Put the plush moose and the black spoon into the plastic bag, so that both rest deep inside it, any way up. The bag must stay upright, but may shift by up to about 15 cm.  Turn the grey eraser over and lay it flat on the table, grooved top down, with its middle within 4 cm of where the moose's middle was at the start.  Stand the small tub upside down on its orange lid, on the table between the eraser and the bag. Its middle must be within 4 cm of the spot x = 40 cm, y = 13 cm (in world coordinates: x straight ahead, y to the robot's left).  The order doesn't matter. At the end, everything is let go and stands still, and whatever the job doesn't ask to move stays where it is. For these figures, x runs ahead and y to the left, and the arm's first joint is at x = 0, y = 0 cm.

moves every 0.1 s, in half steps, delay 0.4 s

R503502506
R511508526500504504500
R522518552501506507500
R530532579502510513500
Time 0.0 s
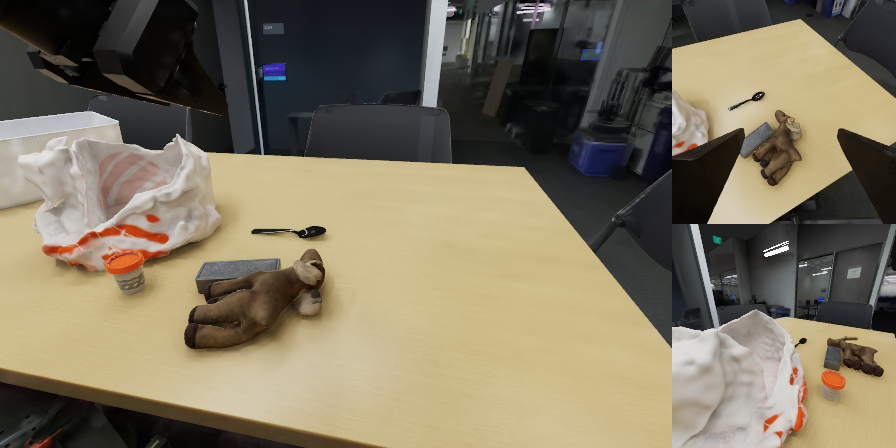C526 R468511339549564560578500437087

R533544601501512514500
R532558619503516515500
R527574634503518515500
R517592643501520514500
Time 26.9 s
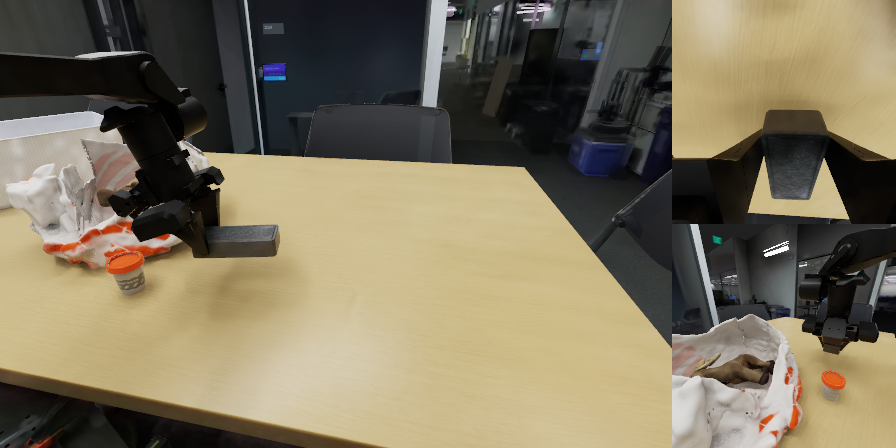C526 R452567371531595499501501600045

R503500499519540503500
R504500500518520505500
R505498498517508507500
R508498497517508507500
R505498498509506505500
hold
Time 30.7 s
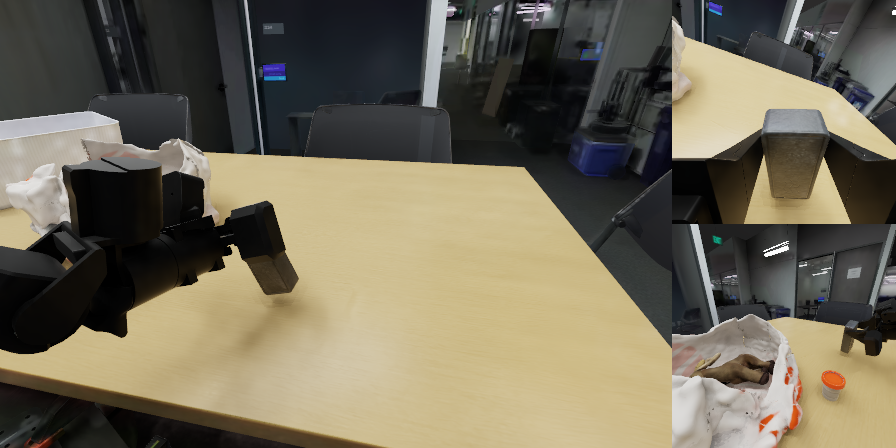C526 R471554361539519590589467468046

R515512490534518513500
R515518490532518512500
R506520489515512510500
R495522488500504509500
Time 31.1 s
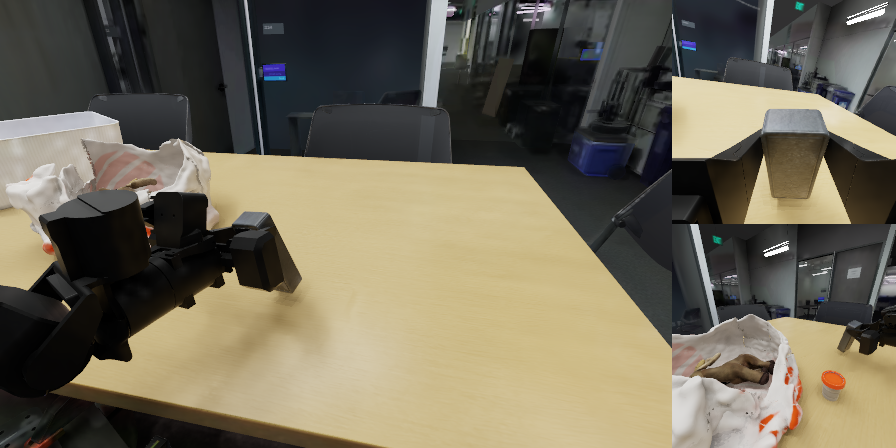C526 R474554359552501586585487449046

R490528488489500508500
R493518492493500505500
R492522489489500508500
R488526485485500512500
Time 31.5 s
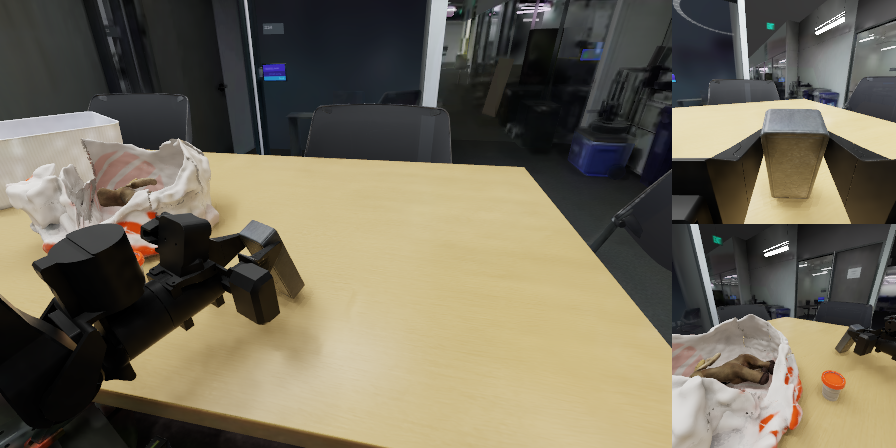C526 R476557357559493580580500440046

R490524488485500510500
R491528486485500510500
R488534485483500511500
R491530486485500510500
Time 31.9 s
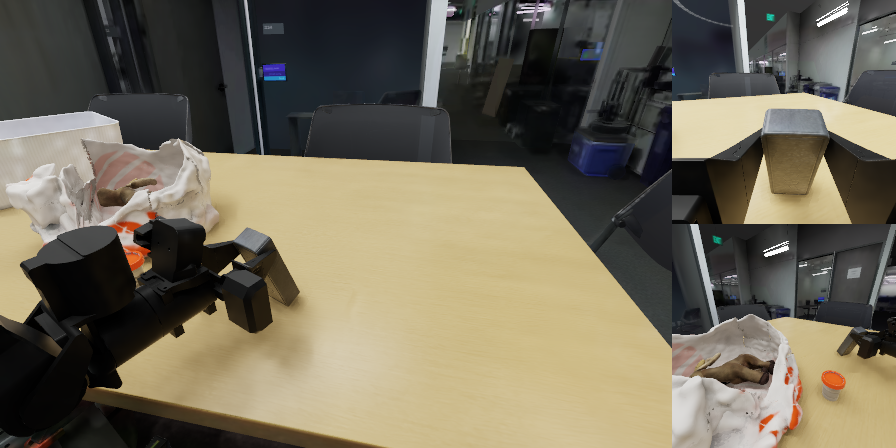C526 R474559355559500580580499441047

R493532487485500510500
R490536485485500512500
R490536488485500510500
R492538489485500512500
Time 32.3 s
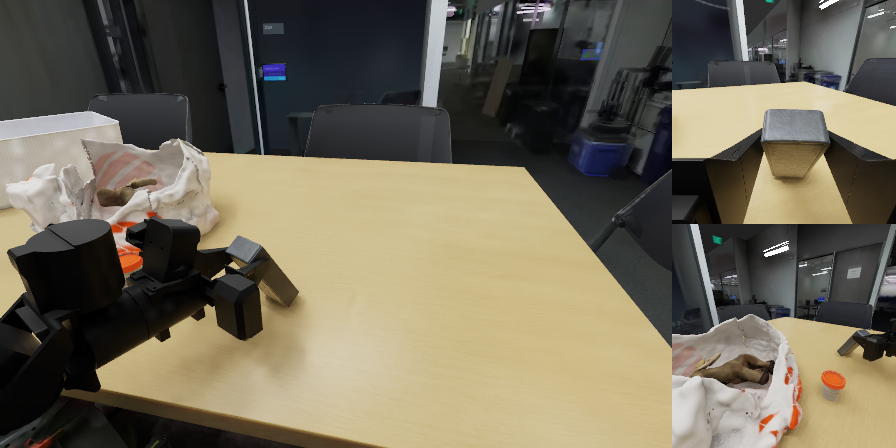C526 R472560353559508580580499441047

R492540489482500513507
R493534492485500510500
R495526493486500509500
R495528493485500510500
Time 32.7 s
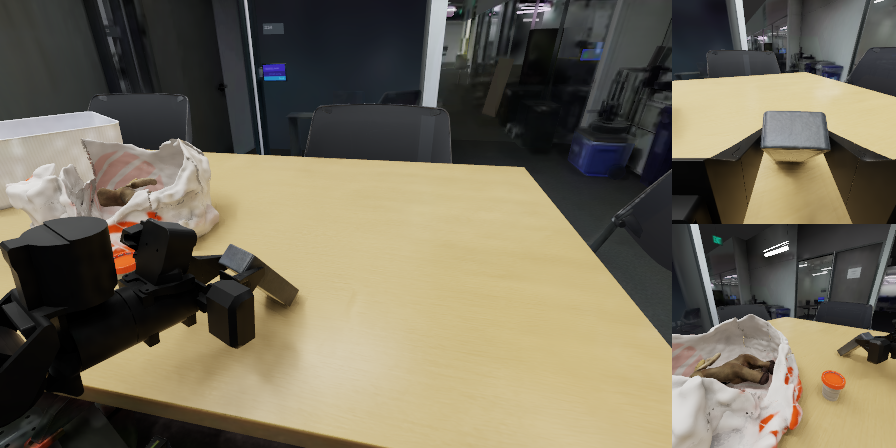C526 R471564351558517580581499441047

R497524494489500508500
R496524495489500508500
R497526496488500510500
R497524496489500508500
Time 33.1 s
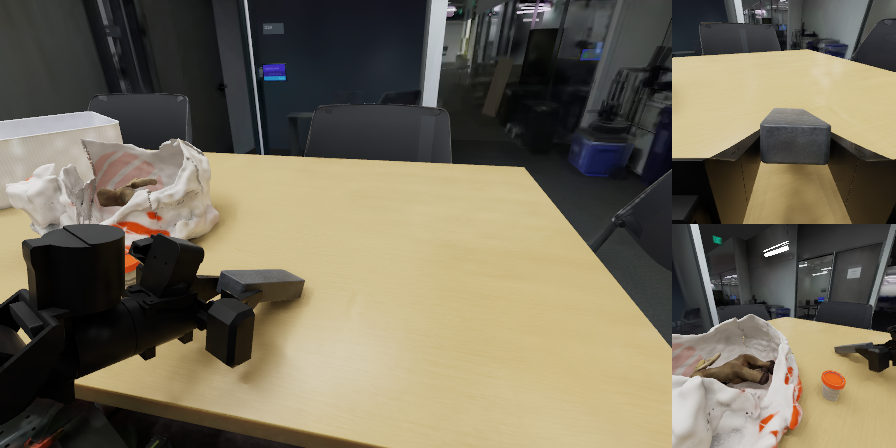C526 R469572349556531577581499441047

R496524498489500508500
R499532497485500510500
R501524498489500508500
R500510500494500503525
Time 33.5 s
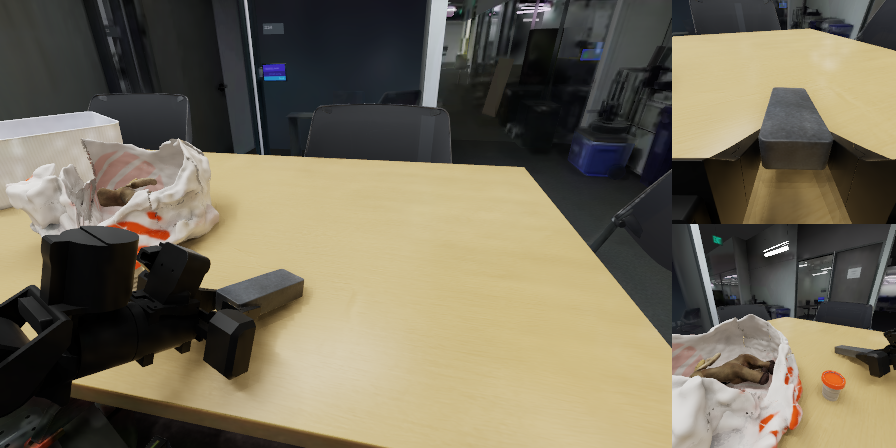C526 R469576348554540574581499441048

R500502500499500502525
R499500502500500500515
R501496503
R494478494501498498500
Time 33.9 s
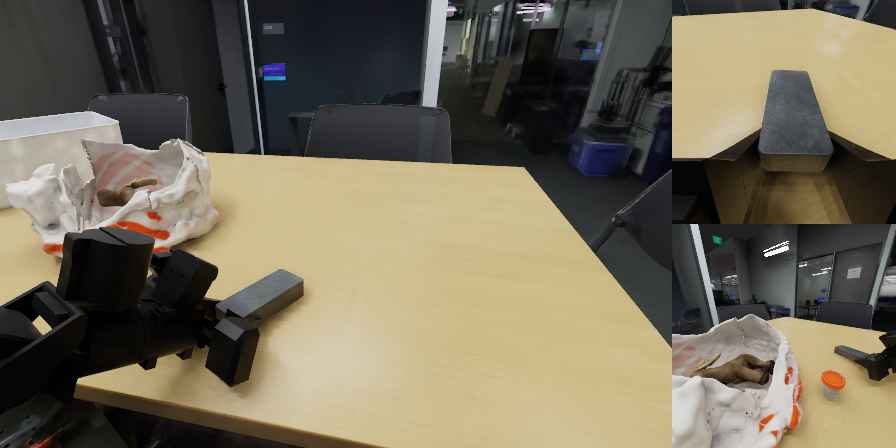C526 R469580347552547571581499441052

R490456488505494496500
R470434489510490494500
R452424493513488493500
R449436498510490494500
